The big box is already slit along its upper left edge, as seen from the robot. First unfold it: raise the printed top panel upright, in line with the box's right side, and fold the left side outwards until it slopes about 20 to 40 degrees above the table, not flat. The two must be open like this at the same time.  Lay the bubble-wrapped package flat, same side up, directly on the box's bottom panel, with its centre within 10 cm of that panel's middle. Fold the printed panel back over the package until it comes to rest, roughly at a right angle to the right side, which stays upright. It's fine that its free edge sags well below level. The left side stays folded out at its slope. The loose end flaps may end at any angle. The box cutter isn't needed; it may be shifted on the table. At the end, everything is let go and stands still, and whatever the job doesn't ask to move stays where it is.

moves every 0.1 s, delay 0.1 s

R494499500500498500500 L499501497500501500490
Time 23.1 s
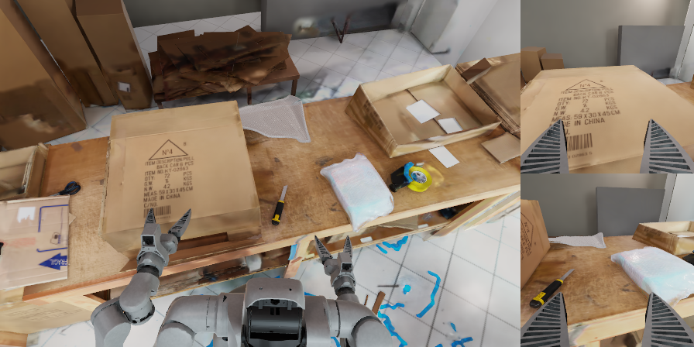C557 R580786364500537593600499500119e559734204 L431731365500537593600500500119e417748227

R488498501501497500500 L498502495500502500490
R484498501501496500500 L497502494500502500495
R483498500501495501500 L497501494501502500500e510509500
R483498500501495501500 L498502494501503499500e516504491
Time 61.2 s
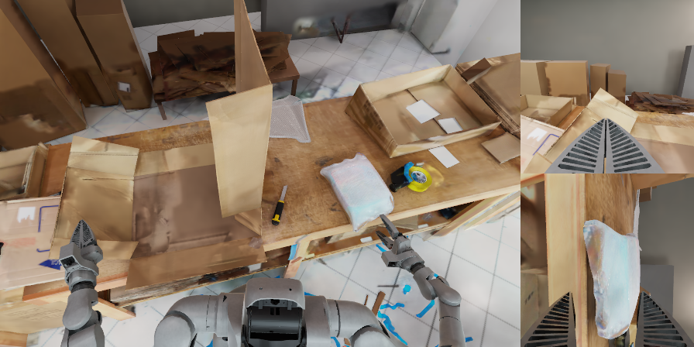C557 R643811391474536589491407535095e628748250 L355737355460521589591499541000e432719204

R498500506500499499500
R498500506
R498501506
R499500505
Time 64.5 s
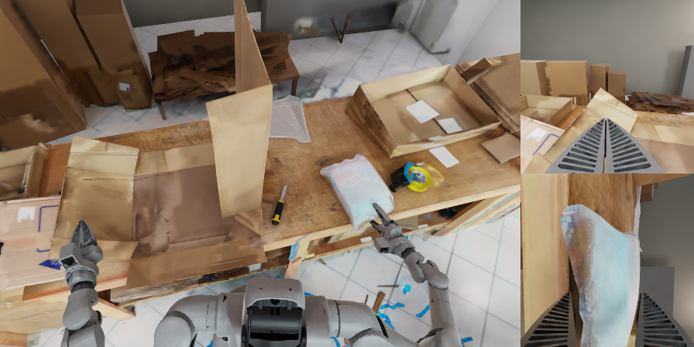C557 R638813406474538589489407536075e629752260 L355737355460521589591499541000e432719204

R500499501500500500460
R500500500500500500460
R499502500500500500460
R499503500500500500460
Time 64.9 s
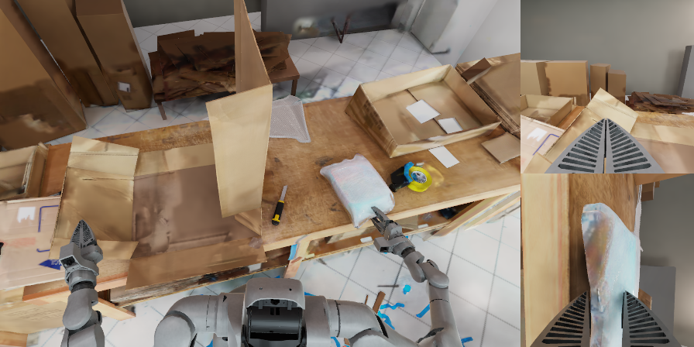C557 R638812406474537589490407536047e629751260 L355737355460521589591499541000e432719204

R502504487501500500460
R506504475
R508507465500500501460
R506507466501500501460
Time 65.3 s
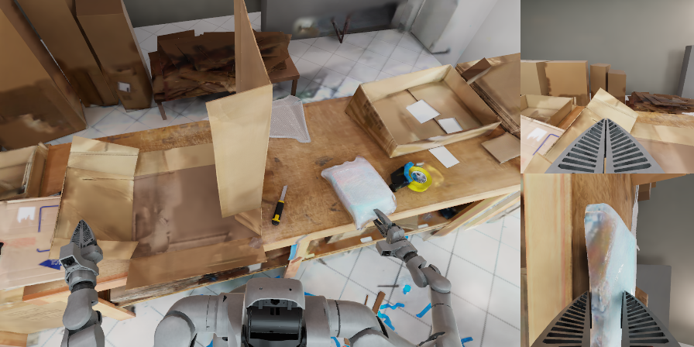C557 R641811400474534590491406533045e628751256 L355737355460521589591499541000e432719204

R506507470500500501460
R504506479
R503506483500500500490
R503505484
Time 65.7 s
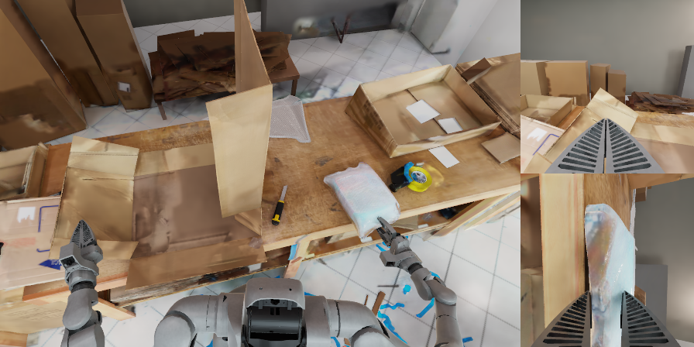C557 R642812391474532591492405531044e628750251 L355737355460521589591499541000e432719204

R503504485
R503504488
R502504489
R501504490500500500490
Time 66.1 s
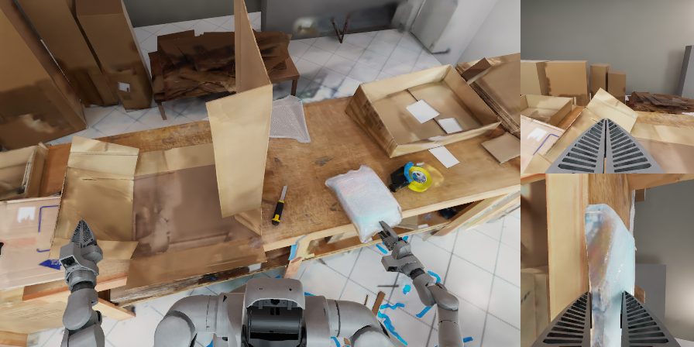C557 R644812387474531591492405530044e627749249 L355737355460521589591499541000e432719204

R501504491
R501503492
R501503492
R501503493
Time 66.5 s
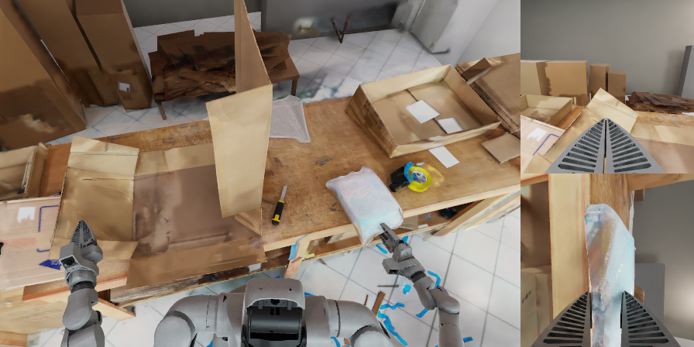C557 R644812385474531592493405530044e627749247 L355737355460521589591499541000e432719204

R500503495
R500503496
R500503497
R499504497
R499504497
R499503497
R499503498
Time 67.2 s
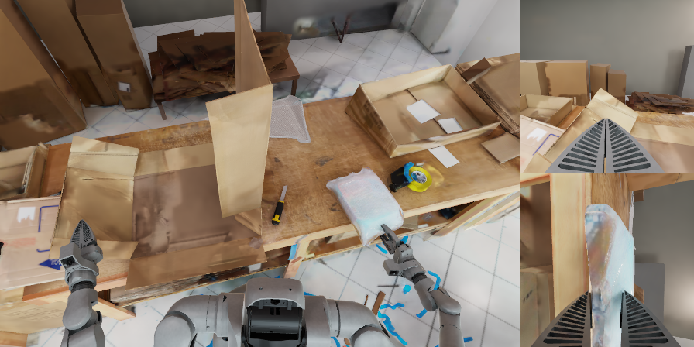C557 R645812384474531592492405530044e627749247 L355737355460521589591499541000e432719204

R499503499
R500503499
R500502499500499500540
R500502499500500500540
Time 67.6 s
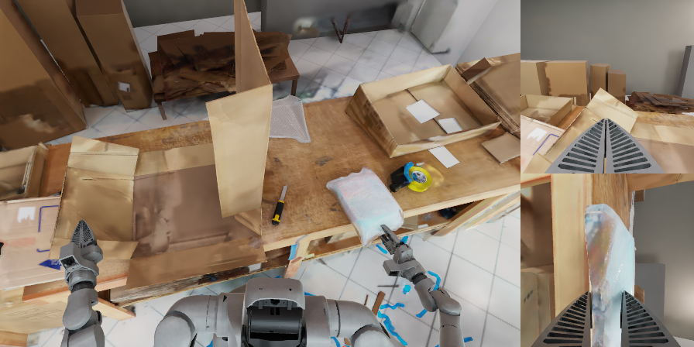C557 R645813383474531591492405530049e627748247 L355737355460521589591499541000e432719204

R499499502500500500540
R500496503501500500524
R502496502501501500515
R502497502501501500507
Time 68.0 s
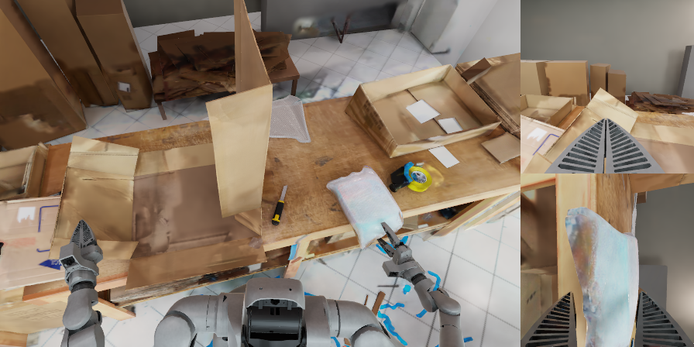C557 R644814384474532591492405531097e627749247 L355737355460521589591499541000e432719204

R501498501
hold
hold
R499501505503500501500
R498502509506500502500
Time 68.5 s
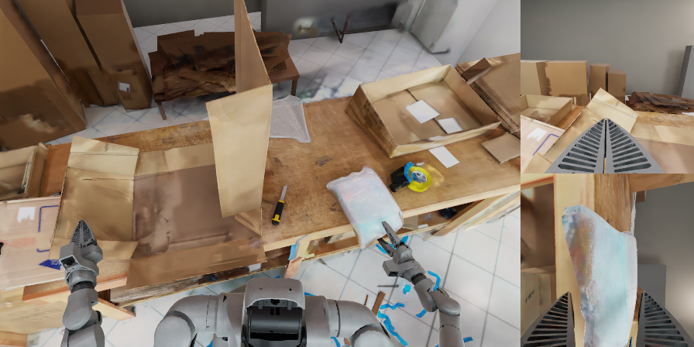C557 R644814385474528592493404528098e626751249 L355737355460521589591499541000e432719204

R496504513507499502500
R495502515507499502500
R495501516508499502500
R494501516508499502500
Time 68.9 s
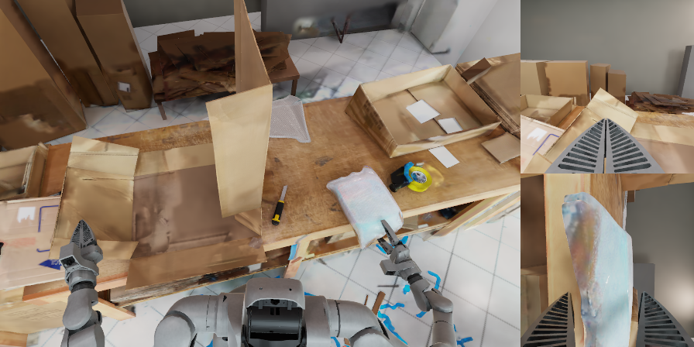C557 R643816388473520594495402519098e624756255 L355737355460521589591499541000e432719204

R494500517508499502500
R494500516508499503500
R495501516508499503500
R495500516507500502500
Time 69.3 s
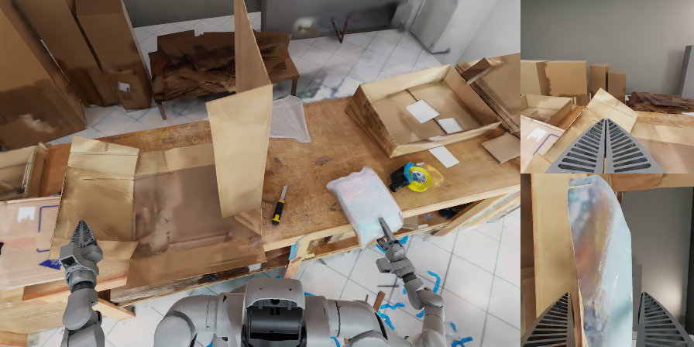C557 R642817393472509596498400509098e621762264 L355737355460521589591499541000e432719204

R497497512505500501460
R497499505502499501460
R498499502500499500460
R497496502501499500460
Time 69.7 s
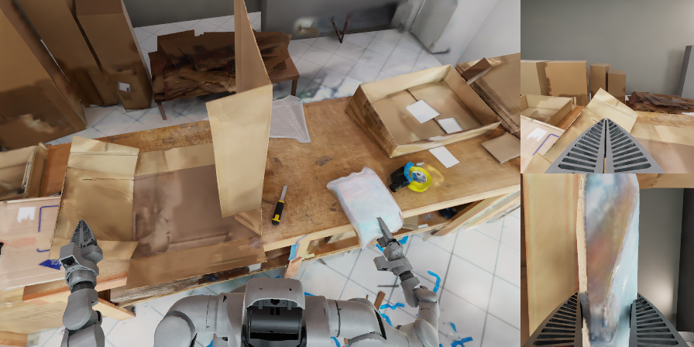C557 R641818396472506596499400506072e620765270 L355737355460521589591499541000e432719204

R498497501501500500460
R499497501501500500460
R499487501
R500478501
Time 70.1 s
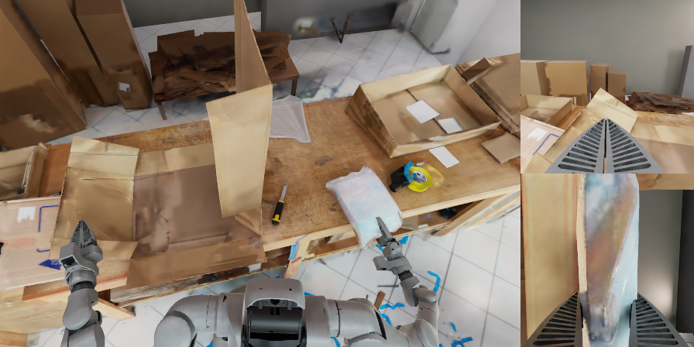C557 R641816396472505596499400505072e621763268 L355737355460521589591499541000e432719204

R500467498499500500490
R499461495
R496463493497499499490
R495472492495499499490
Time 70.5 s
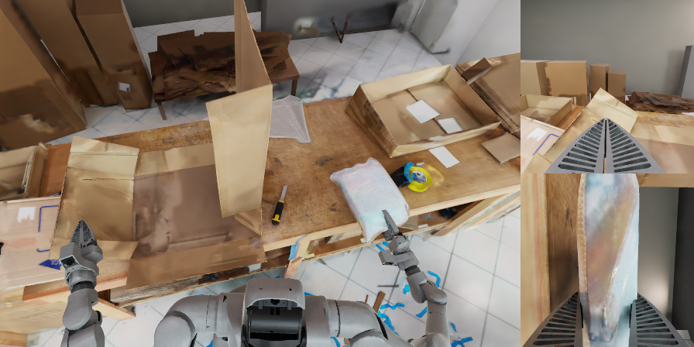C557 R642798397472505596499400505072e624757258 L355737355460521589591499541000e432719204

R496486494496499499490e502491484
R497500496e498500495
R497504497
hold
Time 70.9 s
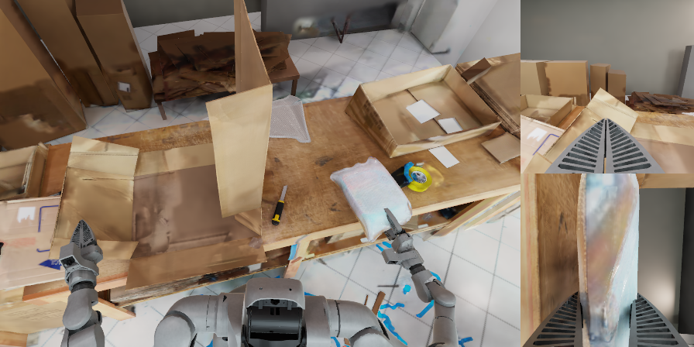C557 R642795395472509596498400509072e625754253 L355737355460521589591499541000e432719204

hold
hold
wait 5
R493495488500498500490
R485491476500495500490
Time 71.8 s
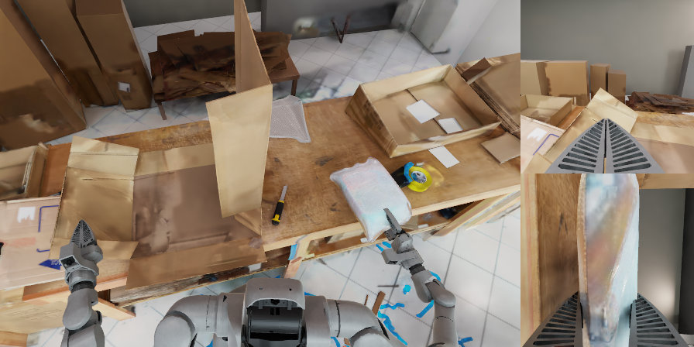C557 R641793395471508595497400508072e625753251 L355737355460521589591499541000e432719204

R480494468499493500490
R481495466498493500490
R481493467498494500490
R487499477498496500490
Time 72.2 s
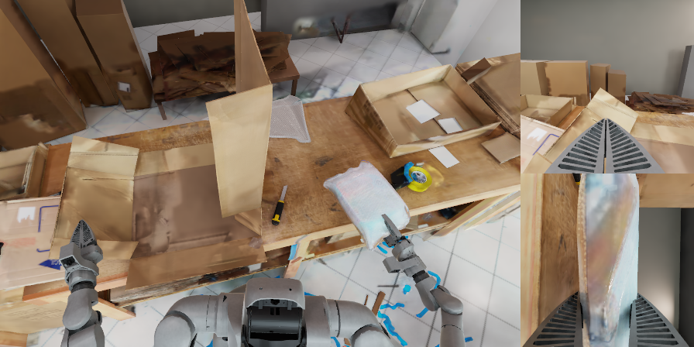C557 R633788383462509592496400508072e626748245 L355737355460521589591499541000e432719204

R487499476498496501490
R485492472499494500490
R481491468499493500490
R487497477498496501490
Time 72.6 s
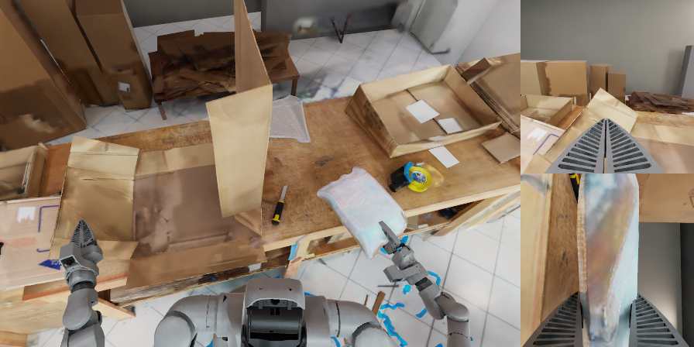C557 R626785372454511588494401509072e626743238 L355737355460521589591499541000e432719204

R488497477499496501490
R485493472499495500490
R482491468499494500490
R487495478499496500490
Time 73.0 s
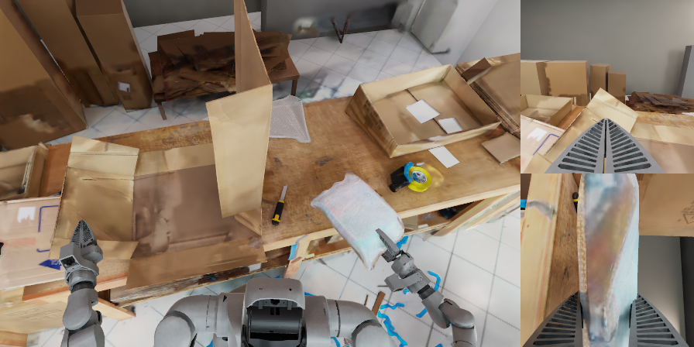C557 R620782362448512585493401509072e625739233 L355737355460521589591499541000e432719204

R487496478498496501490
R484493473499495500490
R480493468499494500490
R487496479499496500490
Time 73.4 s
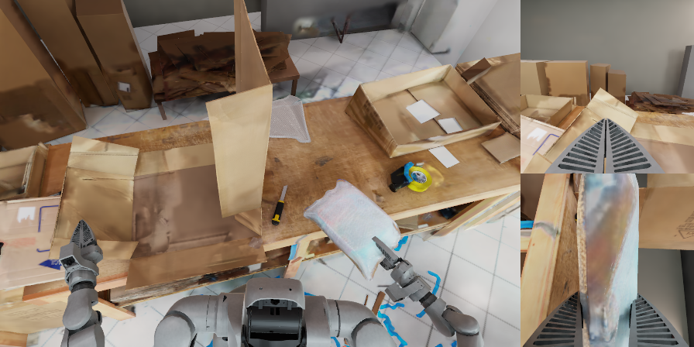C557 R614780353443513581492401510072e623736228 L355737355460521589591499541000e432719204

R487497479498496501490
R482495473499495500490
R478494469499494500490
R486496480499497500490
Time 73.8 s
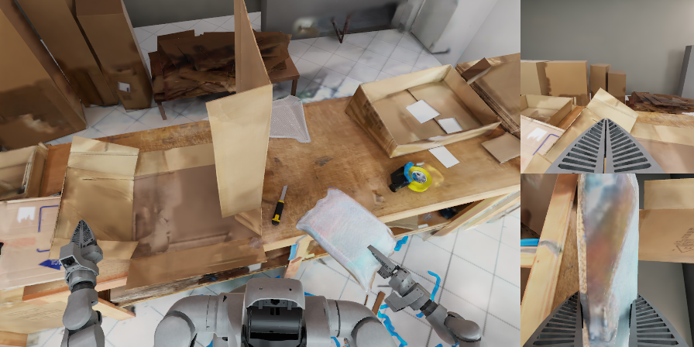C557 R607778344437514576490401510072e621732224 L355737355460521589591499541000e432719204

R486497480498497500490
R481497474498495500490
R477497469498494500490
R486497480499497500490
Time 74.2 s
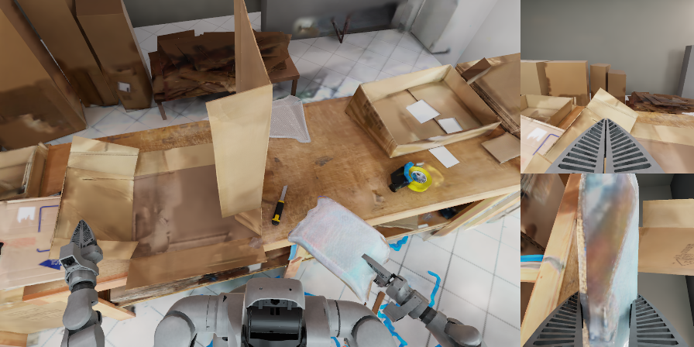C557 R599776334432517572488401512072e618729219 L355737355460521589591499541000e432719204

R485498481499497500490
R479498476499495499490
R475497472498494500490
R484497481499497500490e495485490
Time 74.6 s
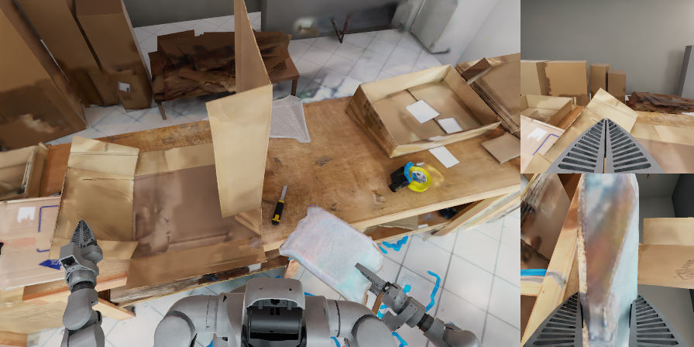C557 R591775325427519566486402512072e615724214 L355737355460521589591499541000e432719204

R483498482499497500490e495484490
R477499479499495499490
R472498476499495499490
R483498485
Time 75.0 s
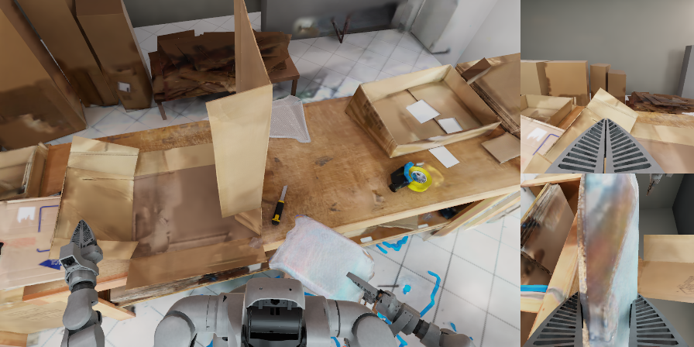C557 R582775318424521561484402513071e612720211 L355737355460521589591499541000e432719204

R482498487500497500490
R473499485500495500490
R467498482499495501490
R479498488499497501490e496487495
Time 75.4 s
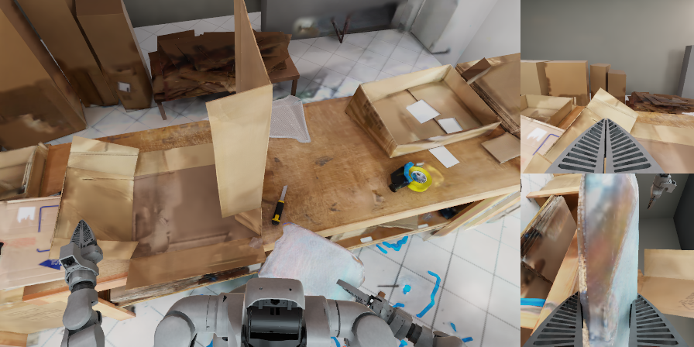C557 R572774312420521556482402512071e609717208 L355737355460521589591499541000e432719204

R479500490499497500490e497487496
R470501488500496500490
R464500486500495500490
R478500492500497500490
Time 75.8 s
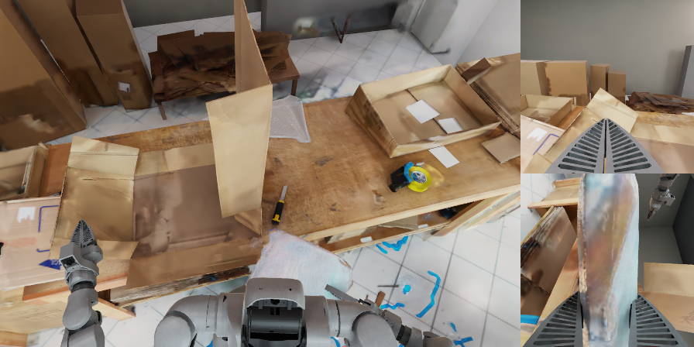C557 R561775307417522551481403511071e607714206 L355737355460521589591499541000e432719204

R477499494499497501490
R469501493499496501490
R463498493500496501490
R476497497
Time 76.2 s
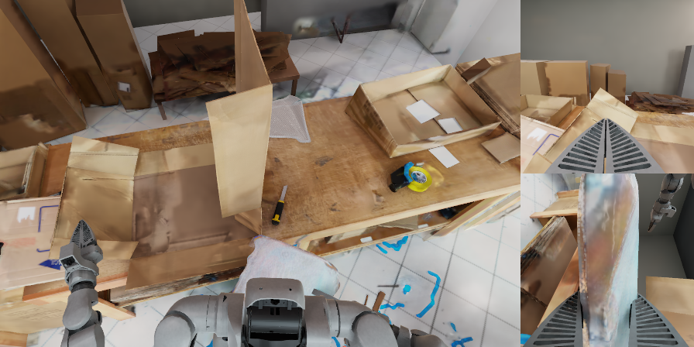C557 R550775304414523546480403511071e605713205 L355737355460521589591499541000e432719204

R476498499500498501490
R468499500500497501490
R462496501501497502490
R475496502
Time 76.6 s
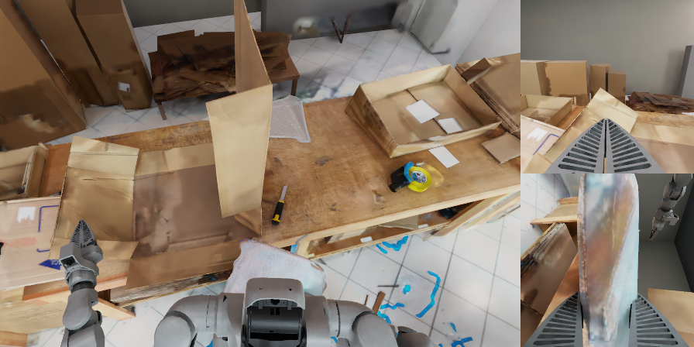C557 R538776303412523542479403510071e603714204 L355737355460521589591499541000e432719204

R476496505
R468498508500500502490
R463495509501499502490e501511503
R476496507
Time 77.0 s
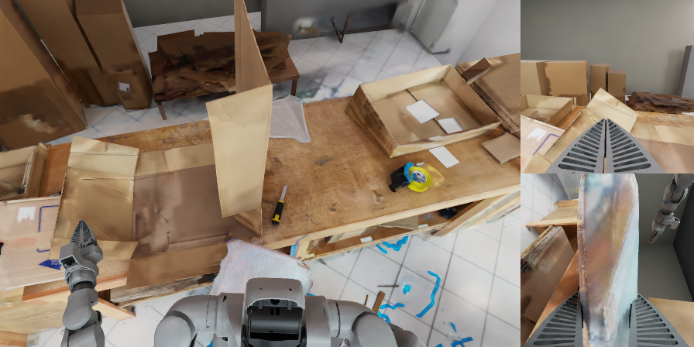C557 R527776305411523540479403510071e601717204 L355737355460521589591499541000e432719204

R476496509
R469497512
R464495515501500503490
R477495511
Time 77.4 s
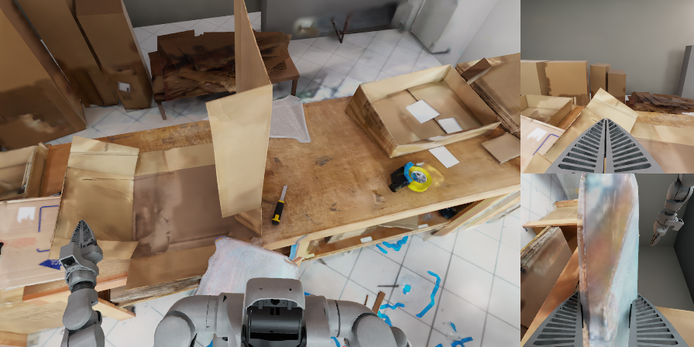C557 R515776308411522540480403510071e601722205 L355737355460521589591499541000e432719204

R478496513
R470497516500502502490
R466495518501502502490
R479495514
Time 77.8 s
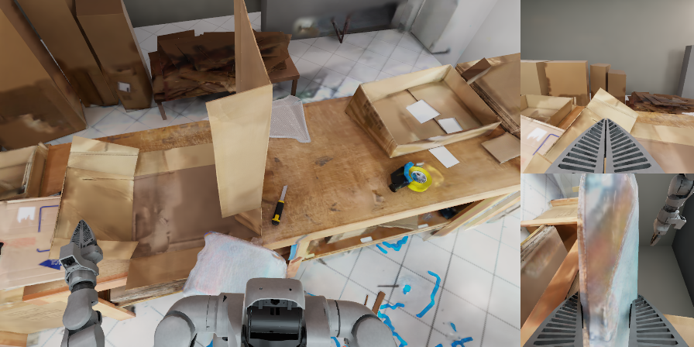C557 R504777313411521541481402510071e600730207 L355737355460521589591499541000e432719204

R479496514502501502490
R471497516501502502490
R468498520
R480497516
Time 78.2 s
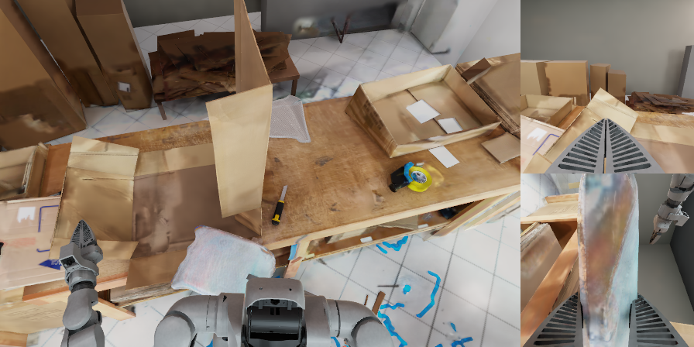C557 R493777319411520542482402509071e596740210 L355737355460521589591499541000e432719204

R481497517501502502490
R473499519500502502490
R471500524501502501490
R482499519
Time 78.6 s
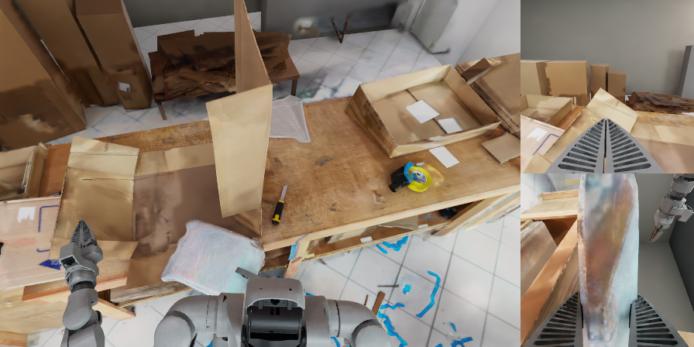C557 R484777325412519543483402509071e591749214 L355737355460521589591499541000e432719204

R482498519501502501490
R475501522500503501490
R473500527501503501490
R483499520e487518514
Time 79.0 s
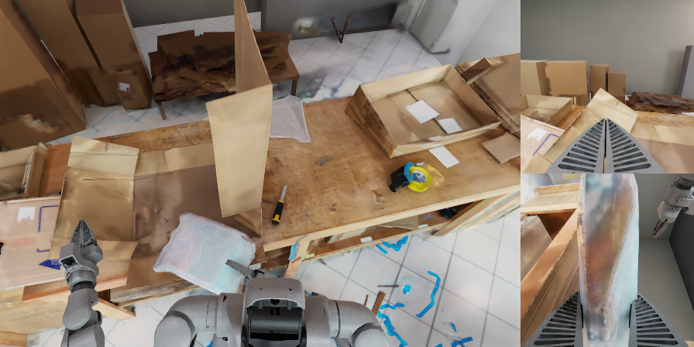C557 R475778332413519545483402509071e584758220 L355737355460521589591499541000e432719204

R483498521
R477502524500502501490
R475500529501503502490
R484499520
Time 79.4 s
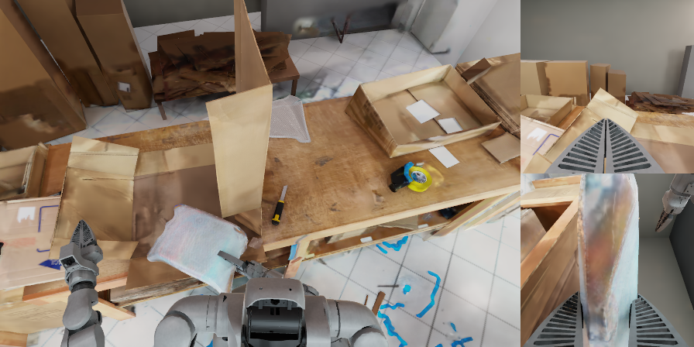C557 R467779342414518548484402508071e576766227 L355737355460521589591499541000e432719204

R484499521
R479502525499502501490
R477501531500503501490
R485499521
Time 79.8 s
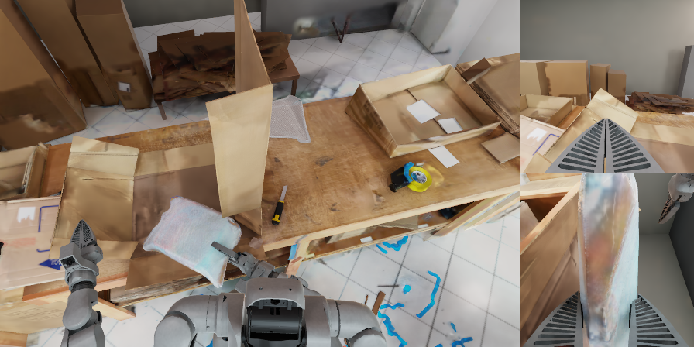C557 R460781351415518549485402509071e569771234 L355737355460521589591499541000e432719204

R486499522
R482502527500502501490
R479501532
R485499521
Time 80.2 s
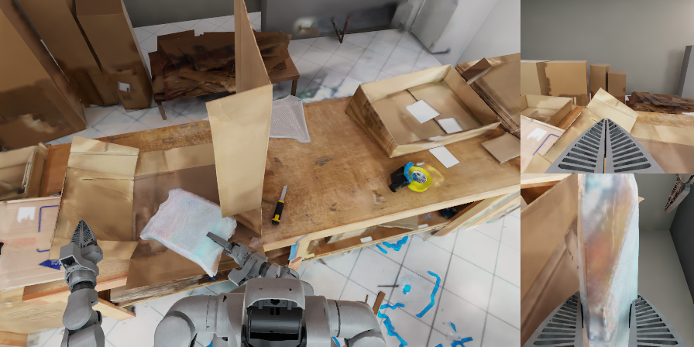C557 R454783361416517551485402509071e562775242 L355737355460521589591499541000e432719204

R486499522500502501490
R483502526
R481503532500503500490
R486499522
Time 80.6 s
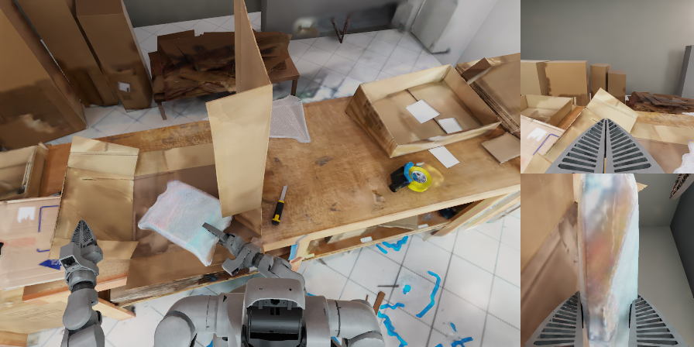C557 R449785372417518554485402510071e556777251 L355737355460521589591499541000e432719204

R486499521
R483504526500501501490
R481504531500502501490
R487498519
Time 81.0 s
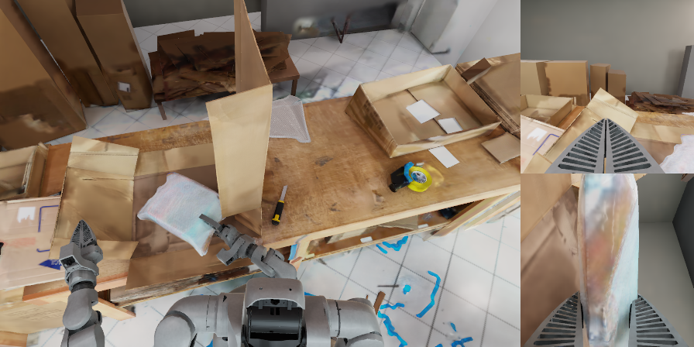C557 R444788382419518555485402510071e551778259 L355737355460521589591499541000e432719204

R488501519500501501490
R485509524500501500490
R486509525500502500490e497503526
R487510525500502500490e499503526
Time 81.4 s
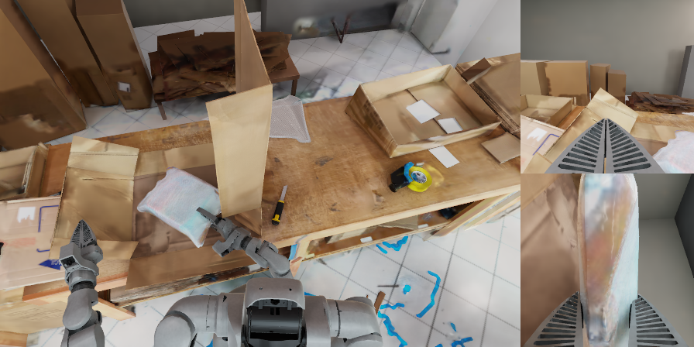C557 R440792391420519557485402511071e547778268 L355737355460521589591499541000e432719204

R488516526500501499490
R491512520
R493509516500501500490
R494512516499501499490
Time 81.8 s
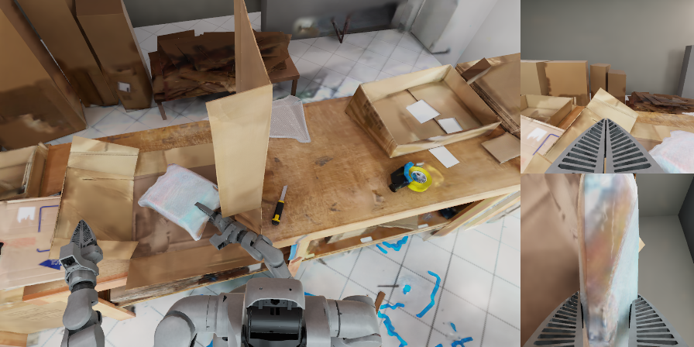C557 R437798399421520558484402512071e547779277 L355737355460521589591499541000e432719204

R496513515e503501517
R497506512e506502514
R497506507
R497506505500500500490
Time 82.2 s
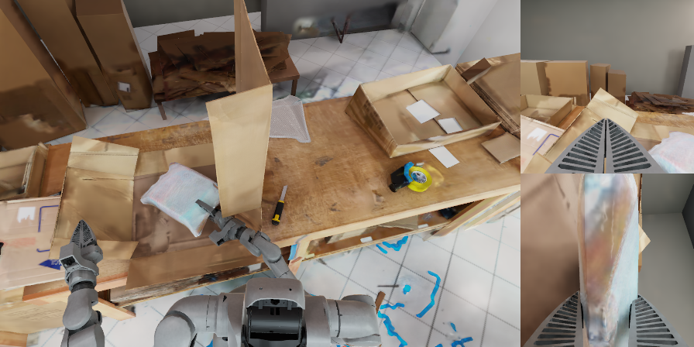C557 R437803404422522558482402513071e547779282 L355737355460521589591499541000e432719204

R496505504
R496503503499500500490
R496501503
R497502503e505501506
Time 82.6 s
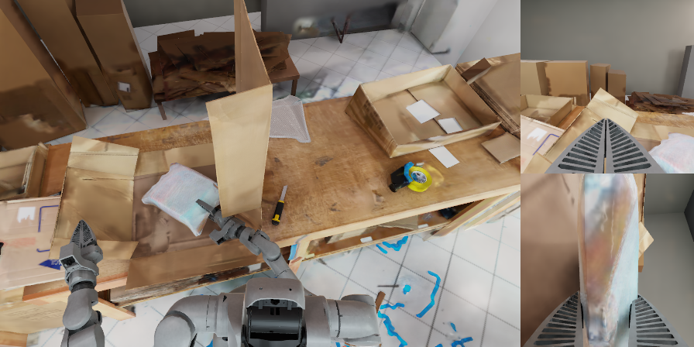C557 R436806406422523558481403514071e547779284 L355737355460521589591499541000e432719204

R497502503e506502506
R498503503
R498502502500501500490
R497500499
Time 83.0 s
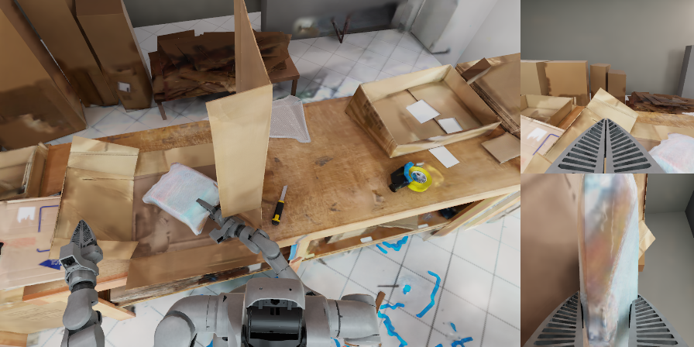C557 R436807407422524558481403514071e548779286 L355737355460521589591499541000e432719204

R497499498
R497499497
R497499497
R498500498
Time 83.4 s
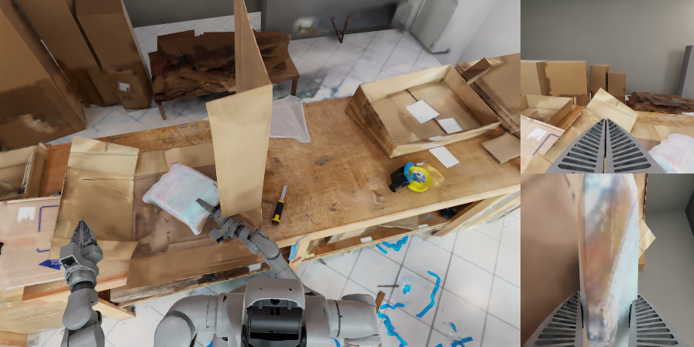C557 R436807407422524558481403514071e547779286 L355737355460521589591499541000e432719204

hold
hold
R501504498498500498490
R503508496497499496490
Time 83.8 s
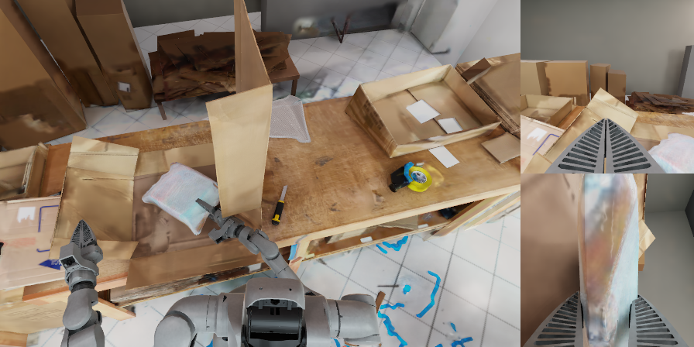C557 R436808407423525558480403515070e547779286 L355737355460521589591499541000e432719204

R505507495496499495514
R506506494496499495509
R511506492496500495518
R515508490496500494511
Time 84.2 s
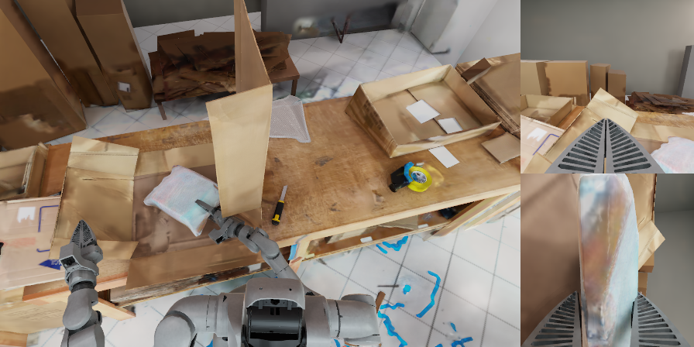C557 R438809405424533557474406520083e549779284 L355737355460521589591499541000e432719204

R521507485497500496507e516506489
R526505482497500498500e522507484
R530507478498500498500
R532505477
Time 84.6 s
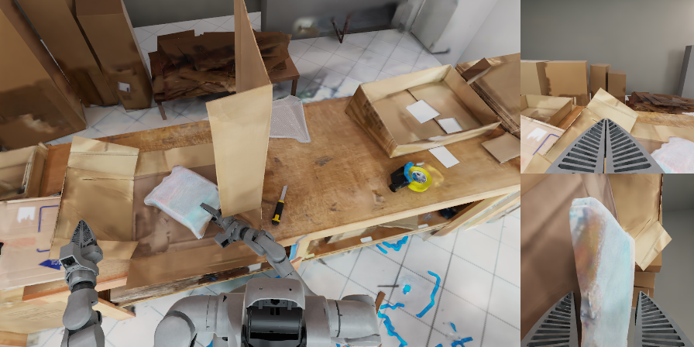C557 R446808398425536556471407522089e554781279 L355737355460521589591499541000e432719204

R521507485
R520504484
R527499481
R526501481
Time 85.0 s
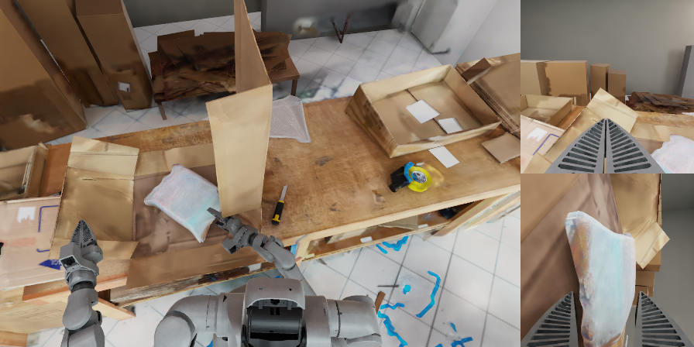C557 R456807392426536556471407522089e561782271 L355737355460521589591499541000e432719204

R526500480
R528497478
R529496477
R529496476499499499500
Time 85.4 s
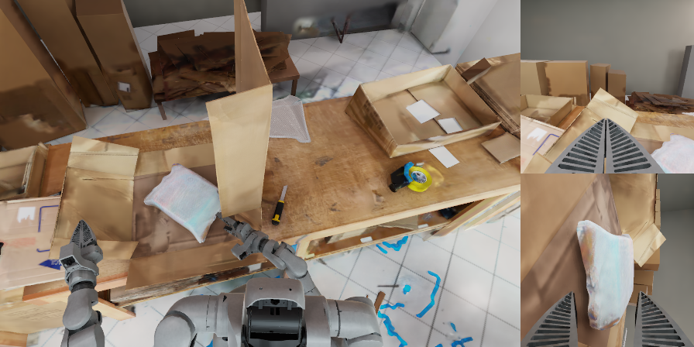C557 R466803384426536556471407522089e568782263 L355737355460521589591499541000e432719204

R529496475
R528497474500499499500
R517501482
R517500481499498500500
